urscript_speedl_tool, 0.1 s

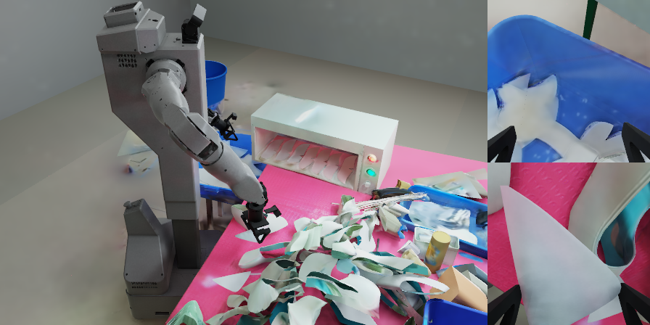R 45 1193 1242, 0 100 2, 42 2 -91, 84. L -54 1272 2139, 71 70 14, 19 0 -98, 90. Base. Camera 1315, 0 56 83, 100 0 0

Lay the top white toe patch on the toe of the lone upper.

speedl(in_tool([0.086, -0.036, 0.011, -0.02, 0.00, -0.08]), a=5) # right
rq_move(27) # right
speedl(in_tool([0.031, 0.018, 0.004, -0.02, 0.06, 0.02]), a=5) # left
rq_move(2) # left
set_base([0.000, 0.000, 0.00])
